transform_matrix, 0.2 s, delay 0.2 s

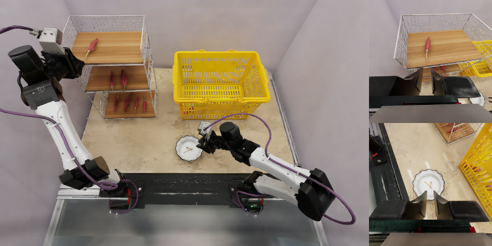R 188 -58 122, 33 81 -49, 93 -38 -1, 21. L 367 402 447, 96 -12 -24, -11 -99 4, 22. Camera -162 17 957, 48 -1 -88, 0 -100 1
right matrix: 0.191 0.926 0.326 0.188 0.453 -0.378 0.807 -0.058 0.871 -0.007 -0.492 0.122; gripper: 0.021
left matrix: 0.245 -0.112 0.963 0.367 0.009 -0.993 -0.117 0.402 0.970 0.037 -0.242 0.447; gripper: 0.022

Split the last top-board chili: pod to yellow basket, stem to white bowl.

right matrix: 0.191 0.926 0.325 0.188 0.453 -0.377 0.808 -0.058 0.871 -0.007 -0.492 0.122; gripper: 0.022
left matrix: 0.211 -0.112 0.971 0.369 -0.002 -0.993 -0.115 0.407 0.978 0.022 -0.209 0.458
